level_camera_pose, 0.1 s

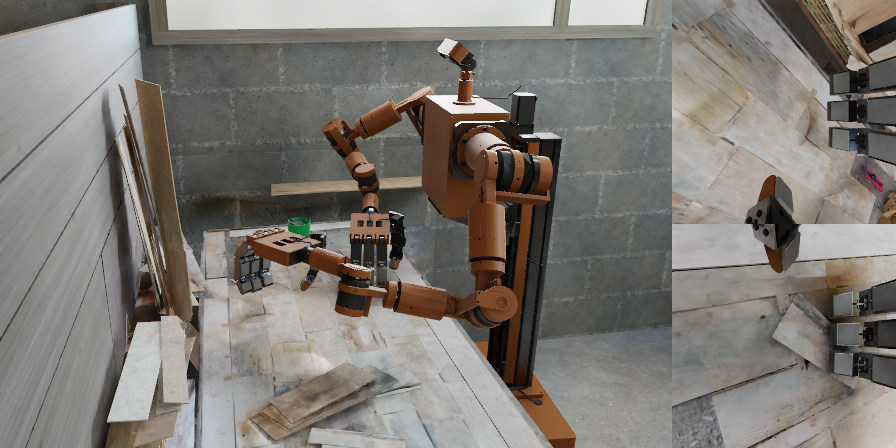R 153 821 1830, 20 95 25, 79 -31 53, 64, tips -132 -47 136, -166 -119 128, -146 -149 118, -119 -175 113. L -122 732 1542, 14 99 -2, -99 14 -8, 78, tips -133 51 135, -170 140 127, -146 168 126, -118 191 115. Camera 851, 0 34 94, 100 0 0
R538705707520595525579469553064t500500500i500500500m500500500r500500500 L469683636514599498401514492078t500500500i500500500m500500500r500500500

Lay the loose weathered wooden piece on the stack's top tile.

R536705710520595526579469553063 L469683636514599498401514492077t501500500i501499500
